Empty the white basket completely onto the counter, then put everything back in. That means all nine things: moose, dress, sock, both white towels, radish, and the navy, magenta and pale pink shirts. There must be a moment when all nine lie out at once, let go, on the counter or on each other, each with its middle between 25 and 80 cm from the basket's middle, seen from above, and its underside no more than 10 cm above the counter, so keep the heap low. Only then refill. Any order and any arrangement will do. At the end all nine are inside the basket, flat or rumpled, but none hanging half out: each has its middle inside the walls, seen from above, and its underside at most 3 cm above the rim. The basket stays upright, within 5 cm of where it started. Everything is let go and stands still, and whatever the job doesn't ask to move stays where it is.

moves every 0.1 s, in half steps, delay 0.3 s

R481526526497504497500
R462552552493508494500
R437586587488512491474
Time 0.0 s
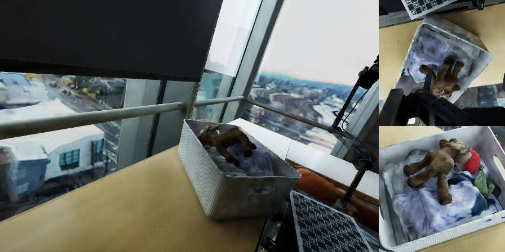C520 R595496349480596518431500427088e704436268

R422612617483516485474
R410624636480520483476
R400628646480522481486
R395626649480522481500
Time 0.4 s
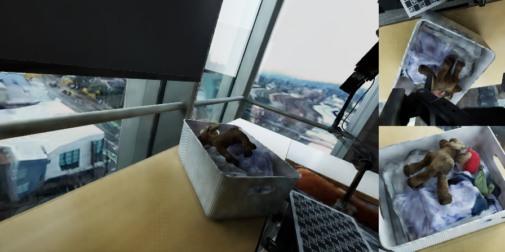C520 R590503355482597517430499429081e697431273

R393624647480520481500
R403610634484518482500
R413596625487516484500
R432570599491514487500
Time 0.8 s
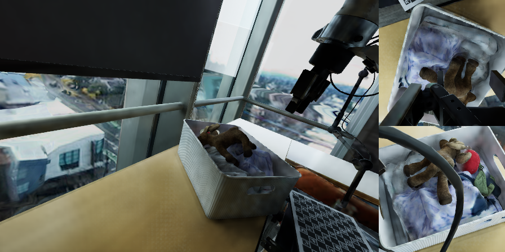C520 R578521372490599508424497435062e672420293

R448548578494512490500
R469520552498508493500
R484502531499506496500
R496490517501504496500
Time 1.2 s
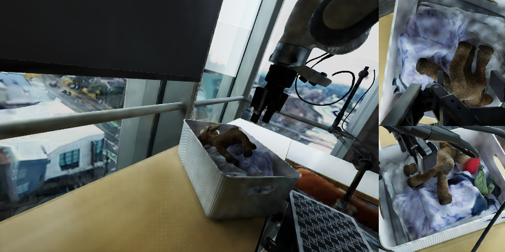C520 R567537387497600501420498440062e651422314

R503486511
R506486508501504496500
R507488506501504494500
R507490506
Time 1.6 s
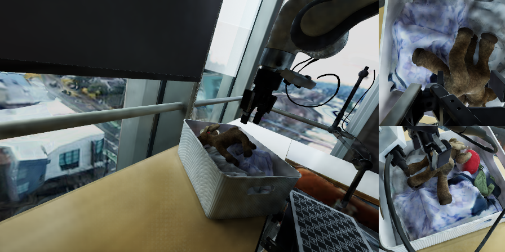C520 R563540391497600500419498441062e645424319

R505494503
hold
hold
hold
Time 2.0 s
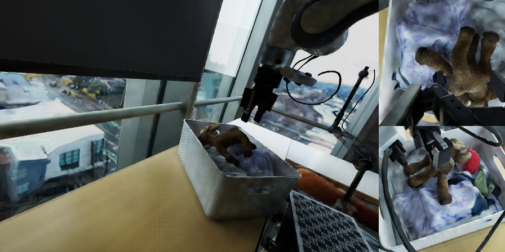C520 R564538392499600500418500443062e645424319

hold
hold
hold
hold
hold
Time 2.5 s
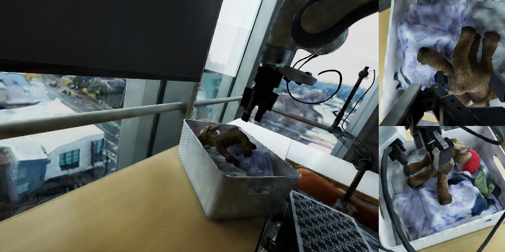C520 R564538392500600500418500443062e645424319

hold
R500532498
R501564496
R501596496
R499618498
R498610501
R495592503
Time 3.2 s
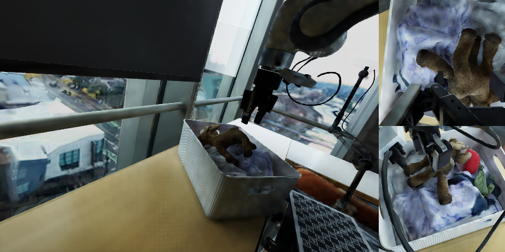C520 R564541392500600500418500443062e644425320

R495562505
R495540505
R495522505503502505460
R497512505503502505460
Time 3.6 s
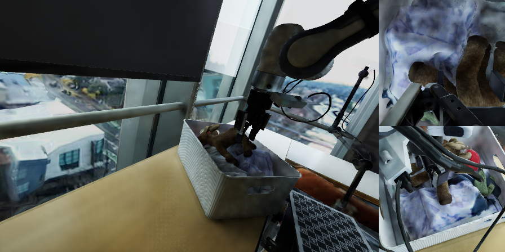C520 R565556391501600499418500443062e639428325

R497506503503500505460
R497506503501500502460
R498506501501500502460
R498506501501500502469
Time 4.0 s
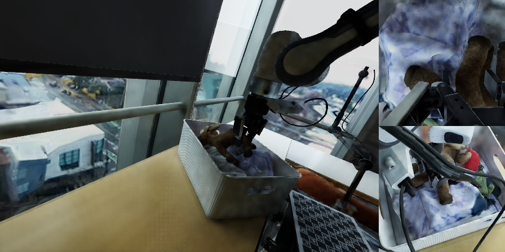C520 R564560391501600499418500443045e638429327

R500506502501500502472
R500506502501500502472
R500506500500500502472
R502504500
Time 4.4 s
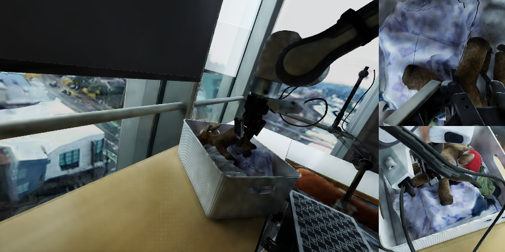C520 R564560391500600500418500443029e638429327

R502504500
R502504499
R502478499
R500452500
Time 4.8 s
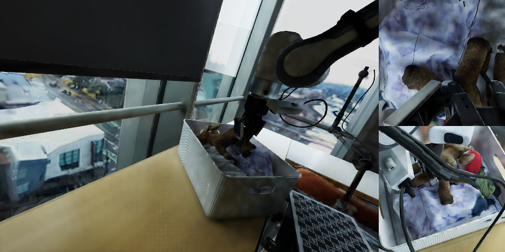C520 R564560392500600500418500443029e638429327

R500402500
R500354498
R504318516500496500490
R509298529
R525324572498494500490
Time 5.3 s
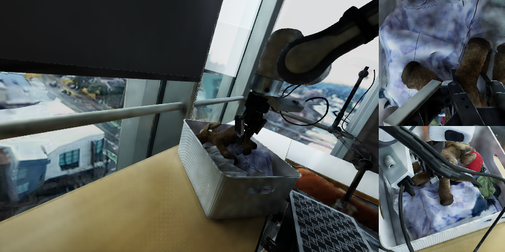C520 R564556392499600500417500444028e640428325

R539358609496492499490
R547410644496492499490
R546450664494492499490
R539478673494490499490
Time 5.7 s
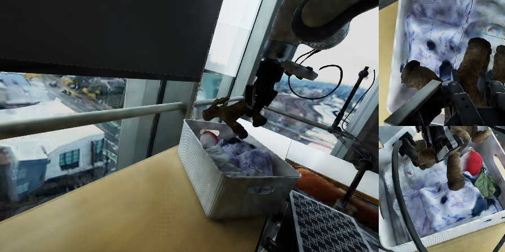C520 R566531398499600502418500443028e646424320

R533492675494490499490
R528496678494490499490
R526492678494490499490
R525488679494490499490
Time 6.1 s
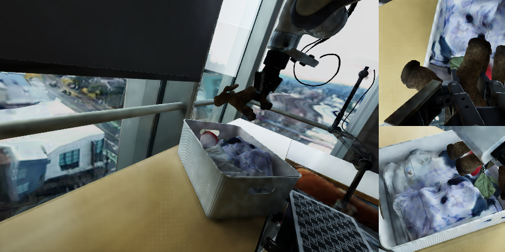C520 R576523422499600503419501442028e645427327

R525484681494490499490
R525498681496490501490
R523512681496488501490
R517554665501488502490
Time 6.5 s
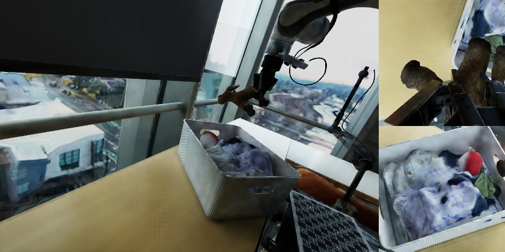C520 R585525448500600502420501440028e640436343

R510588651509488504490
R497624611509488504490
R487644577505488503490
R479652544501490502490
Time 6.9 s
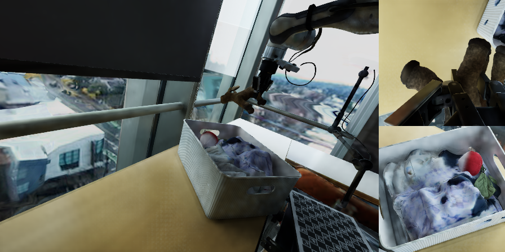C520 R592530472499600502421500439028e638453360

R473650524500490502490
R472636514500490502490
R473622510500490502490
R475600510501492502490
